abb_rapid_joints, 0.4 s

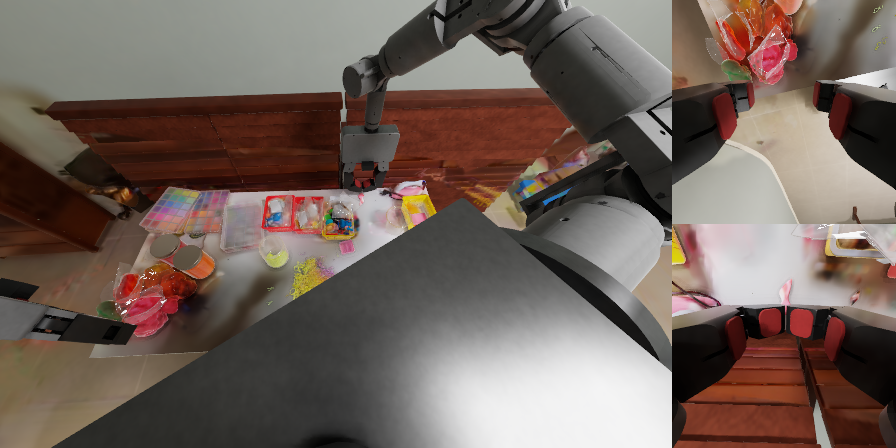R joints 11 74 112 56 147 -51 40, 575 -436 30, 0 1 -100, 50 87 0, 1. L joints -158 -65 139 -111 -80 127 -33, 447 372 216, -1 2 -100, -71 -70 -1, 106. Torso joints 517. Base. Head -32 58. Camera 131 -31 726, 44 -28 -85, -53 -85 0
T_ROB_R: MoveAbsJ [10.8,73.6,112.1,56.0,147.3,-50.7,39.7], vmax, fine, tool0;
T_ROB_R: g_MoveTo 1.1;
T_ROB_L: MoveAbsJ [-157.7,-65.3,138.5,-111.3,-79.8,126.9,-33.2], vmax, fine, tool0;
T_ROB_L: g_MoveTo 106.0;
Set_torso [516.6];
Set_base [0.0,0.0,0.0];
Set_head [-31.9,58.0];

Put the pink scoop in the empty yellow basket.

T_ROB_R: MoveAbsJ [11.3,74.9,109.3,63.0,147.4,-43.9,41.6], vmax, fine, tool0;
T_ROB_R: g_MoveTo 0.0;
